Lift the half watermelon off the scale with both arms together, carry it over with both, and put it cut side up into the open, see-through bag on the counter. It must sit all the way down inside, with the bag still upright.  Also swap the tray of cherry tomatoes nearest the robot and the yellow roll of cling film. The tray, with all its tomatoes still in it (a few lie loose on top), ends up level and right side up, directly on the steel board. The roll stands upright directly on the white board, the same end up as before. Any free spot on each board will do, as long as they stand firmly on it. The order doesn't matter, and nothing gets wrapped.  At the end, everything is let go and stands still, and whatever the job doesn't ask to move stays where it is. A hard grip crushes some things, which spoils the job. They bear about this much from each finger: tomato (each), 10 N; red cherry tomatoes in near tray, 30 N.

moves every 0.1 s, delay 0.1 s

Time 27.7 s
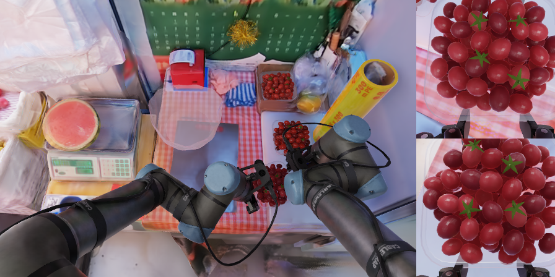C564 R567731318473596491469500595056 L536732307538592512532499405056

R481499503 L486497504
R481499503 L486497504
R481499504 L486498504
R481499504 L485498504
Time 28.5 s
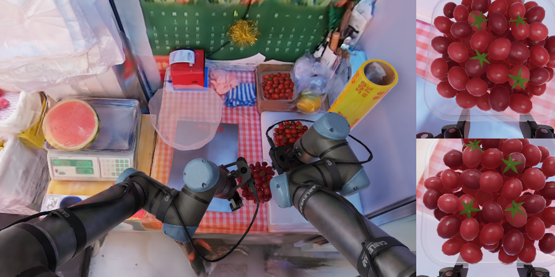C564 R555732320473596491469500595056 L524732309538592512532499405056

R481500503 L486498504
R481500504 L485499504
R481500504 L486499503
R481499504 L486499504
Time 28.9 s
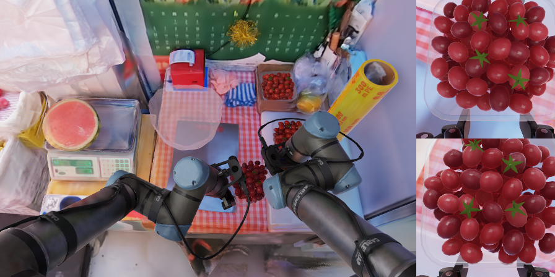C564 R550732321473596491469500595056 L518732310538592512532499405056

R481500503 L485499504
R480500503 L485499504
R481500503 L486499503
R481500504 L486499503
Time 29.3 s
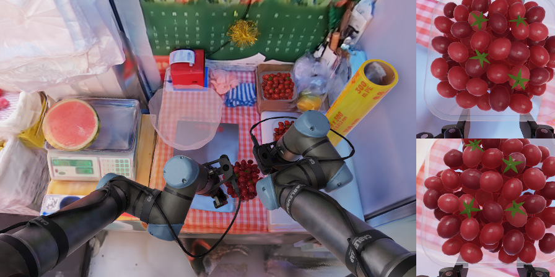C564 R544733322473596491469500595056 L513733311538592512532499405056

R481500504 L486500504
R481500504 L485500504
R481500503 L486501503
R481501503 L486500503
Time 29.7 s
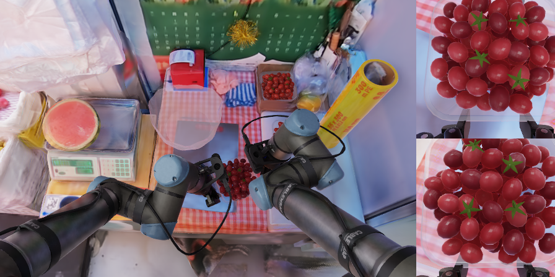C564 R538733323473596491469500595056 L507734313538592512532499405056

R485500503 L490500503
R485500503 L489499503
R484500503 L488500503
R480501503 L485501503
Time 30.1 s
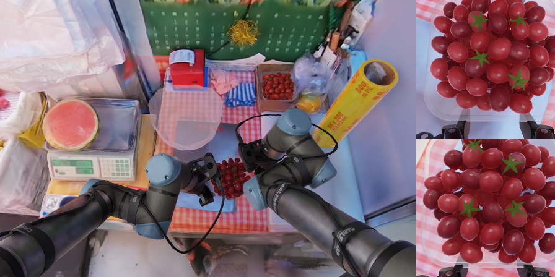C564 R533734324473596491469500595056 L502734313538592512532499405056

R481501504 L485501503
R481501504 L485501503
R485500503 L489500503
R485501503 L490502503
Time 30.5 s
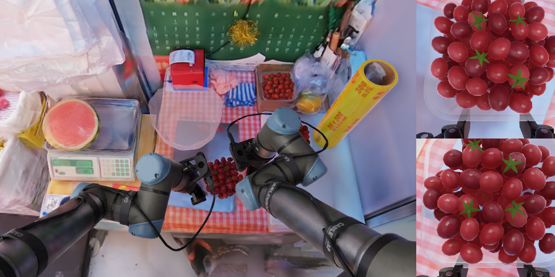C564 R528735325473596491469500595056 L496735315539591512532499405056

R484502503 L489502503
R481504504 L486504503
R482503503 L486503503
R484506503 L489506503
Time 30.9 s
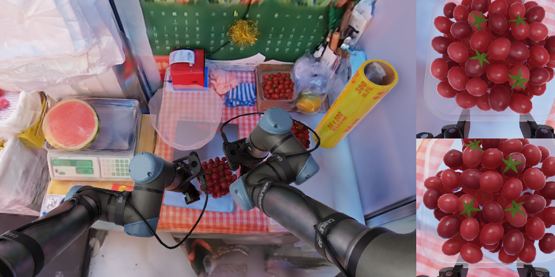C564 R523736326473596491469500595056 L492737316538592512532499405056

R485508503 L490508503
R489510502 L494511502
R491509502 L496510501
R494507501 L499509501
